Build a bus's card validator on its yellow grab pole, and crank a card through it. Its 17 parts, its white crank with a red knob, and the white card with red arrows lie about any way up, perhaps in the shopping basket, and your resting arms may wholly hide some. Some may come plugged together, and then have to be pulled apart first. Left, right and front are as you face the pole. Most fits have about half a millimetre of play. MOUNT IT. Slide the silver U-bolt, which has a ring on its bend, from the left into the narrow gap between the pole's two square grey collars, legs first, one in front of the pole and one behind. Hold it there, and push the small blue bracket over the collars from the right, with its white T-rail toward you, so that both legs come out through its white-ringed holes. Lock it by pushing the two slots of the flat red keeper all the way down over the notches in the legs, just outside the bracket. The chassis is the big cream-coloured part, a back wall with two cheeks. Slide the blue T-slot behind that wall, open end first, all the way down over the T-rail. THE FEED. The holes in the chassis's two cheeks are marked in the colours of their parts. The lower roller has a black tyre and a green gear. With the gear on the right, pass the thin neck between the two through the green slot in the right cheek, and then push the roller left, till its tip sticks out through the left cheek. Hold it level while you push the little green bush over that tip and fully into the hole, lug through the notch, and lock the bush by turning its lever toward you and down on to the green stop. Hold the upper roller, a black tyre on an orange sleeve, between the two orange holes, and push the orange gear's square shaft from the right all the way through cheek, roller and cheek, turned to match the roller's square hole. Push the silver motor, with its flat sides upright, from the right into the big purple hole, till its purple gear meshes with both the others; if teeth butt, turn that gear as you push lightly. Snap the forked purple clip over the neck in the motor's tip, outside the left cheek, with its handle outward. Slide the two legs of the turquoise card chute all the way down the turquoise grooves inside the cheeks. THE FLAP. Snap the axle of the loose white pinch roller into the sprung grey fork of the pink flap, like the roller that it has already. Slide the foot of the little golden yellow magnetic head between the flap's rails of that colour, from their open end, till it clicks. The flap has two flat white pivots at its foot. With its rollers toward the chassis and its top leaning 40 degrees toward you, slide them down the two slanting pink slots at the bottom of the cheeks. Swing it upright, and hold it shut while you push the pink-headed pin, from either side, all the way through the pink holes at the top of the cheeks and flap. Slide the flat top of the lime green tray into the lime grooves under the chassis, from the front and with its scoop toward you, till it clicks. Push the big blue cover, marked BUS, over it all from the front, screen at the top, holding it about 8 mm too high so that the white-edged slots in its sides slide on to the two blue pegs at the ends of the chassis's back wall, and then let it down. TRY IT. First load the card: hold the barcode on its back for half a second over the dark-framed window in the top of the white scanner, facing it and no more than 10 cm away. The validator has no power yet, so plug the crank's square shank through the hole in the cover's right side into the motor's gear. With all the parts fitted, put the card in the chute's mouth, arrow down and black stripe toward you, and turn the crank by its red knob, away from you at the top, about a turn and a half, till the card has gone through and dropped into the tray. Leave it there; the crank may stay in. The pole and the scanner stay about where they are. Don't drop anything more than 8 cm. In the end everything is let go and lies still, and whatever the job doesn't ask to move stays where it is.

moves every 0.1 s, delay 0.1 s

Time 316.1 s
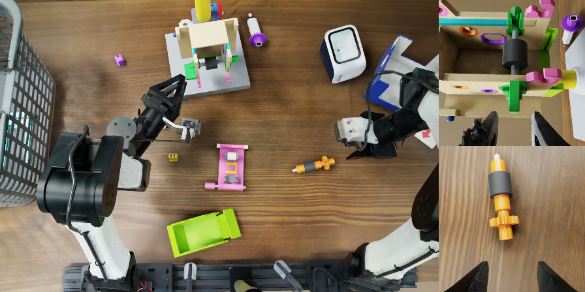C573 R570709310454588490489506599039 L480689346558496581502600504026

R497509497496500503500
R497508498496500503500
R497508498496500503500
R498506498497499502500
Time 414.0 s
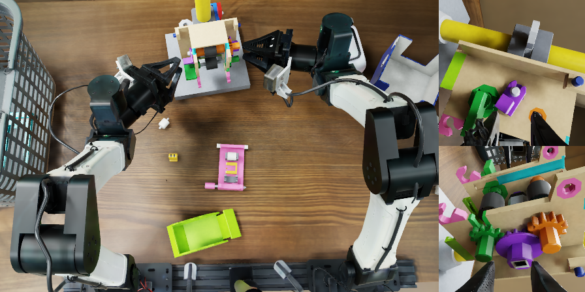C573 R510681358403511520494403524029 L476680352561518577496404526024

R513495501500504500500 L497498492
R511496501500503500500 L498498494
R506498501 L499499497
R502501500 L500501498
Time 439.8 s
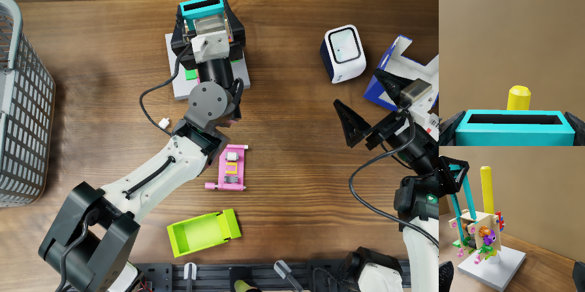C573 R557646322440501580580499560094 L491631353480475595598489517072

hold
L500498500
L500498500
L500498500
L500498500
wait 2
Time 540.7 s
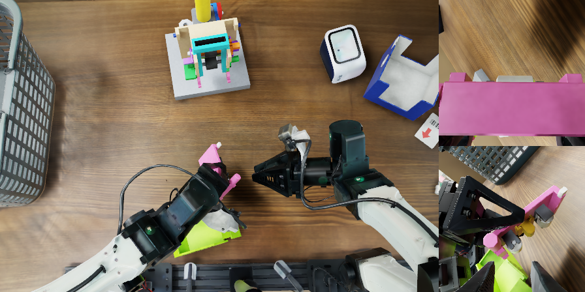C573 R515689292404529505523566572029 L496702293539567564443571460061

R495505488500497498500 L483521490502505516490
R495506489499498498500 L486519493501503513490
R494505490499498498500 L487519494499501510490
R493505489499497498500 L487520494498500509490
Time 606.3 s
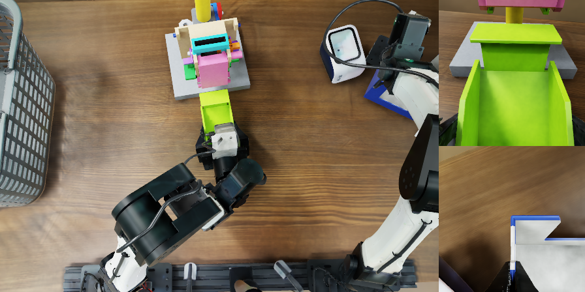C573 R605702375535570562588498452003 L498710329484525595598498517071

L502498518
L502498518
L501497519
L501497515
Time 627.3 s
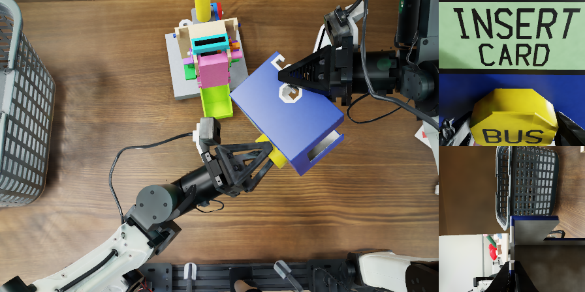C573 R520624316406531513531595506003 L520643292587472540471404495056

L500501499501500499460
L499501499501500499460
L499501499500500500460
L499501498
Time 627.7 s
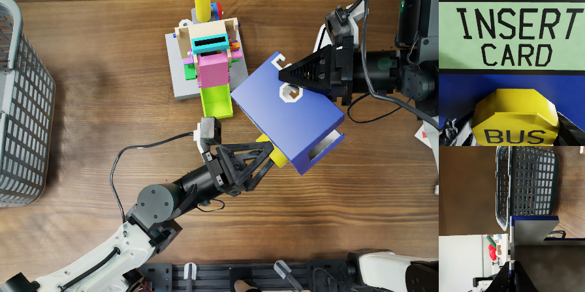C573 R520625316406531513532595506003 L520643293587472540471404495056

L499500498
L499500498
L499501498
L499500498
L499501498
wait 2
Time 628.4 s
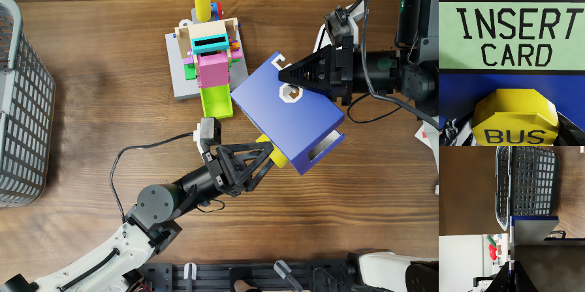C573 R520625316406531513532595506003 L520643292587472540471404495056

hold
hold
R500501500500500500514
R500501501500500500514
R501500501500500500510
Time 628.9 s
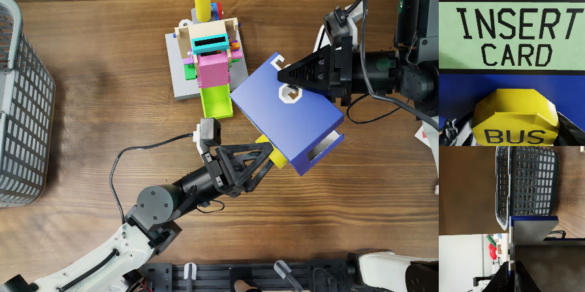C573 R519625316406531512532595505015 L520643292587472541471404495056

hold
R501499501
R501498502
R509497501
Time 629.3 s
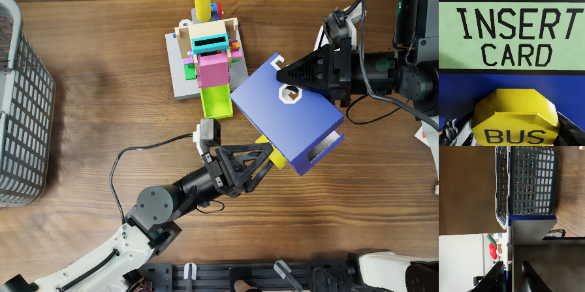C573 R519625315406531512532595505015 L520643292587472541471404495056

R516495501
R514492503504501501500
R515489505507500501500
R515489502506500501500
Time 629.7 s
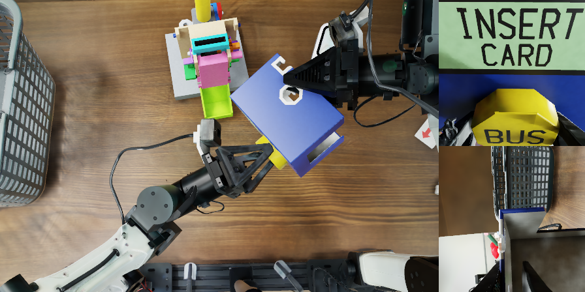C573 R523626314406533511533594500015 L520644292587472540471404495056

R516488503507500502500
R513489504508500502500
R512490503507499502500
R511490502506499502500
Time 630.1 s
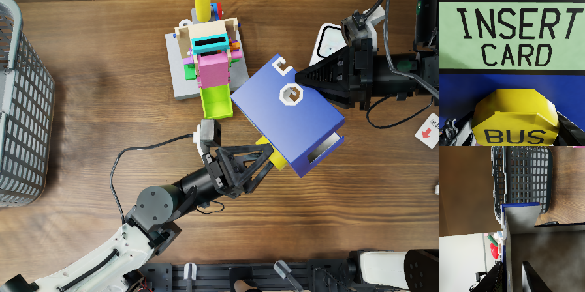C573 R527625314406533511533594500015 L520644292587472540471404495056

R511490503506499502500
R511490503507499502500
R508490504507500502500
R506491504507500502500
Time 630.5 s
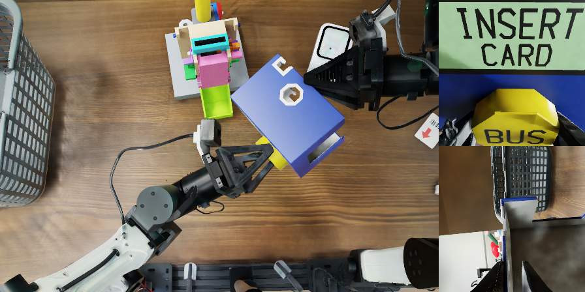C573 R529624314406533511533594501015 L520644292587472540471404495056

R504492503505500502500
R503492503505500502500
R503492503504500502500
R503493503503500502500
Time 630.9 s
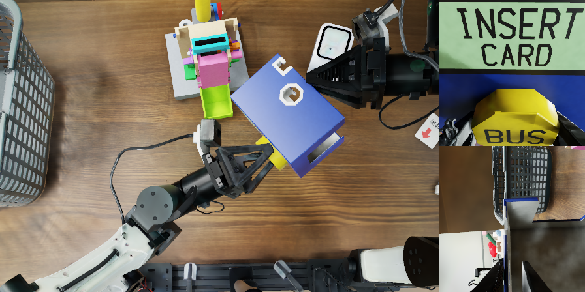C573 R530623314406533512533594504015 L520644292587472540471404495056

R502494503503500502500
R501497502
R500498501
hold
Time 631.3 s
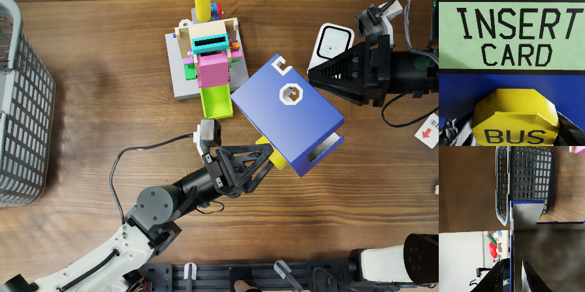C573 R530622314406531512532595505015 L520644292587472540471404495056

hold
hold
hold
hold
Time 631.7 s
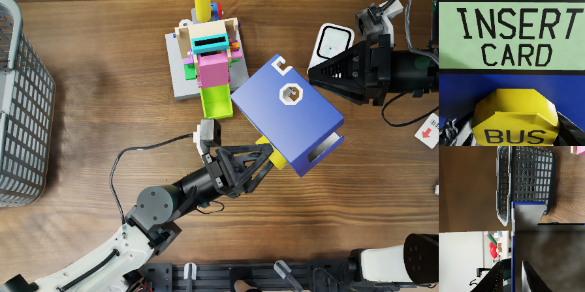C573 R530622315406530512531595506015 L520644292587472540471404495056

R506500510506500498500 L500510507501494504490
R511499520513500496500 L499522514501488508490
R513507530515500494540 L499530518501484512490
R512517535514500491540 L499536518500483515490
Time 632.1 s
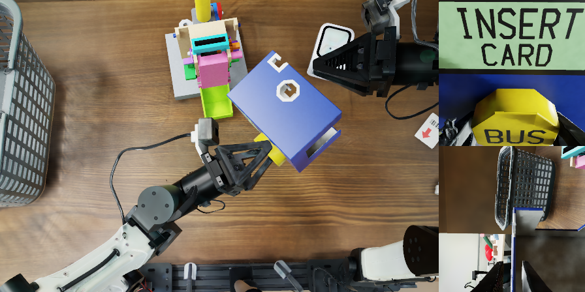C573 R533620320406530516533593515035 L520646295585475547475403492056

R510519531512500491533 L498533515501485514490
R507525530507500490515 L496531514502486513490
R504529530504500489507 L496533514501486514490
R502530530502501489500 L496535512500487515490
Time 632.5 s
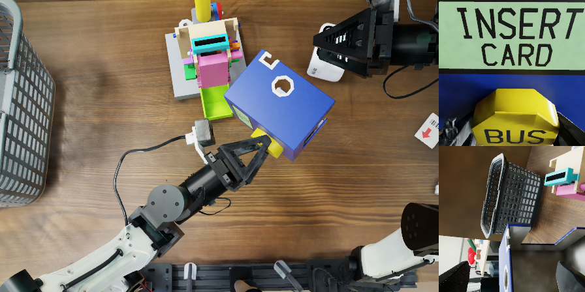C573 R535626331408535519539589525069 L519652299579483558488401488056

R499535529499501488500 L496533511500487516490
R496537527497501488500 L495532511501487516490
R493536524496501489500 L494530511501488516490
R491538523493502489500 L493530511501487517490
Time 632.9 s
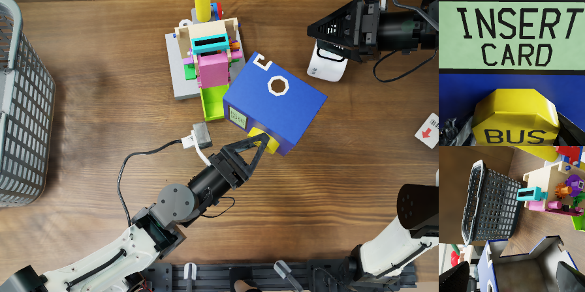C573 R536636341412543521547584525069 L518659303573493568502401487056

R490540523492503489500 L493530511501487518490
R491536519492503490500 L493526509501489515490
R491535516491503491500 L492525511502487517490
R491534515491503491500 L491526511502486519490
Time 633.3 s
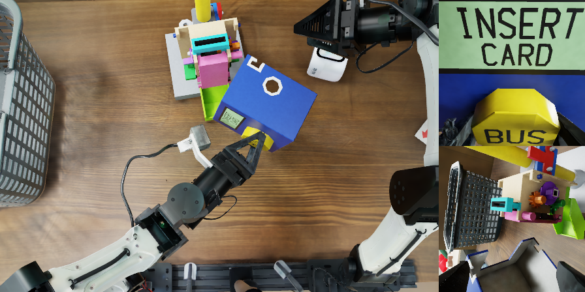C573 R534647348416551520555581520069 L515666305565503576518402488056

R491525510493502493500 L489526511502485522490
R493517505495502495500 L488521512503485522490
R495507501498501496500 L488514513504485522490
R495505499498501497500 L488511513505485522490
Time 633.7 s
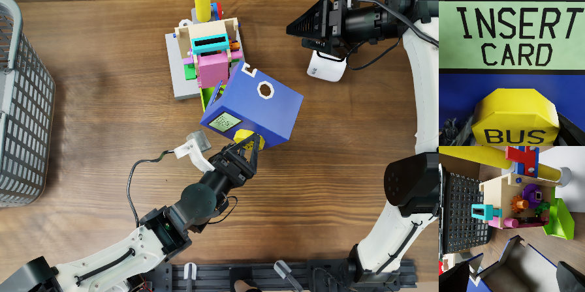C573 R533652351419555520558580516069 L512675308552516584541409492056

R495505497498500497500 L487510511505485522490
R495504497497500498500 L487510510504485523490
R496504497 L486509510504486524490
R498503498 L486507509505487524490
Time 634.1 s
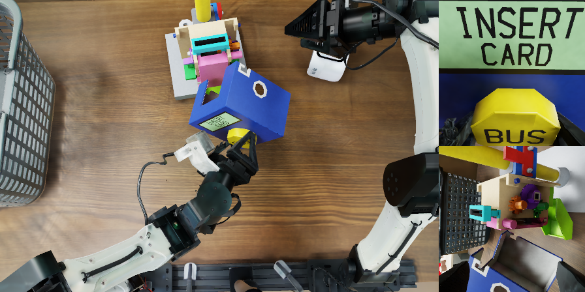C573 R532653351420556519559579516069 L509679310535524590561421497056

R499502499 L486506508505488524490
R499501499 L487506507504488525490
L488505507504489525490
L488504507504489525490
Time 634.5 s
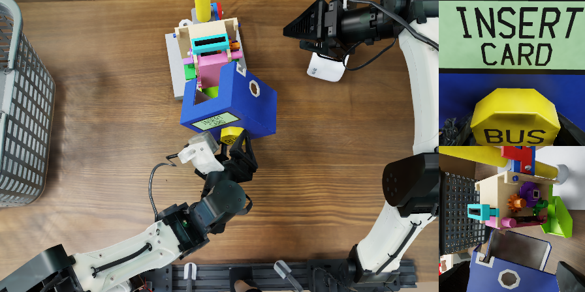C573 R532653351420557519560579514069 L505682312520528594578437502056

L489504506504490526490
L489504506503490527490
L490503505503491527490
L491502505503491527490
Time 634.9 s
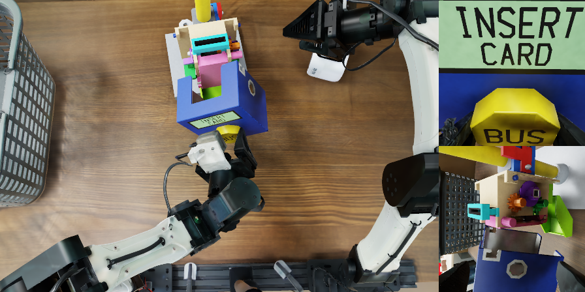C573 R532653351420557519560579514069 L503684314504528596591459508056

L492502505502492527490
L493503505501492527490
L494503506501493527490
L495503506501493527490
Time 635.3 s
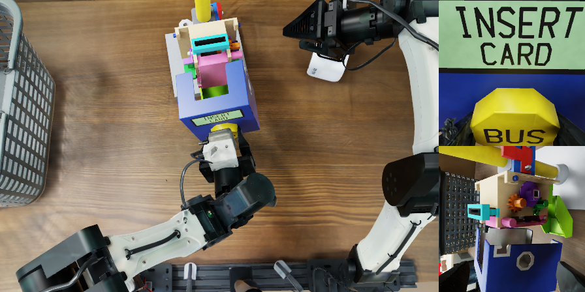C573 R532653351420557519560579514069 L501685316491527596597483514055

L495501506501495520490
L495500507501497513490
L495498508501498507490
L497499506500498506490
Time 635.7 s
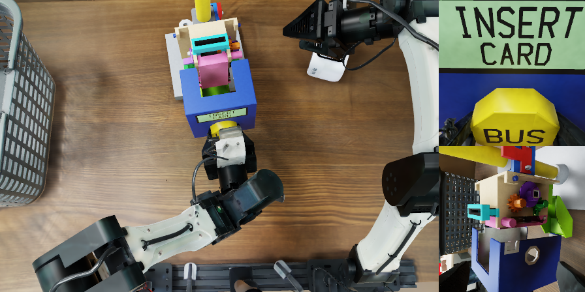C573 R532653351420557519560579514069 L501685317485525596599496516055

L496501505500498505490
L497501504500498504490
L496502503500498503490
L496502503500498503490
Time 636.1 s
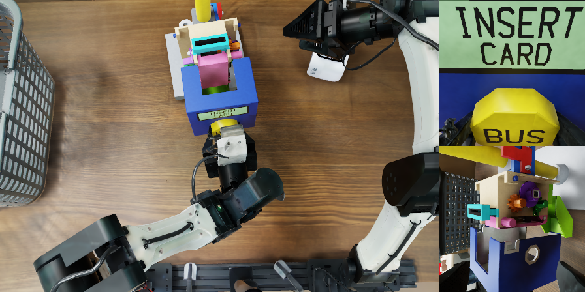C573 R532653351420557519560579514069 L501685318485524596599498516055

L496502503500498503490
L497501502
L498500502
L500499501
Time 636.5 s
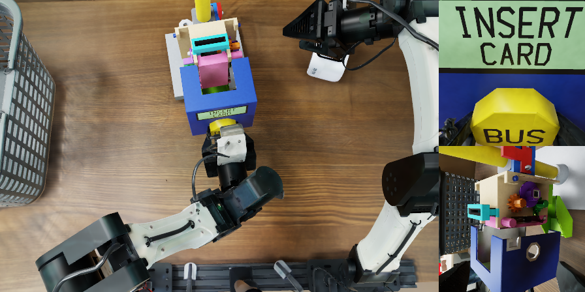C573 R532653351420557519560579514069 L500686318483524596598500517055

hold
hold
hold
hold
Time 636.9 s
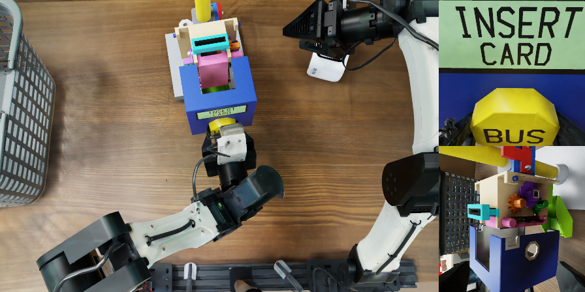C573 R532653351420557519560579514069 L500686318483524596598500518055

hold
L500500502
L500500503
L500500505500499500490
L501501506
L501501506501499500490
L501501505
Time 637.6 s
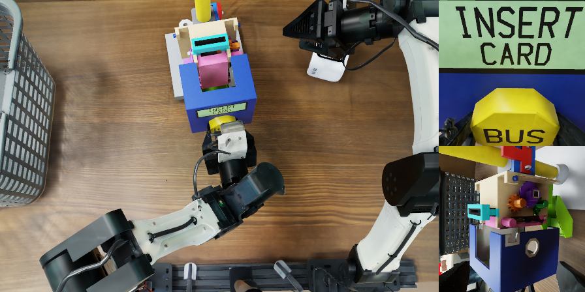C573 R532653351420557519560579514069 L500686320481523595598499519055

L500502506
L499501508
L499501509
L500501509
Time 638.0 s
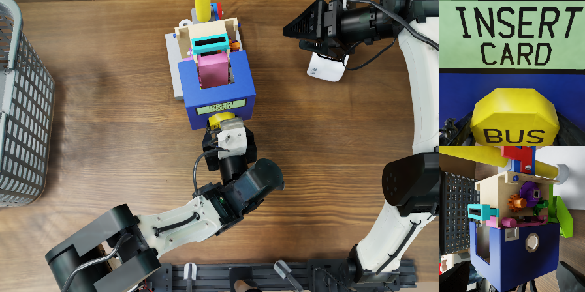C573 R532653351420557519560579514069 L500686322480522595598499521055

L501501508
L501501508
L502502507
L502502507
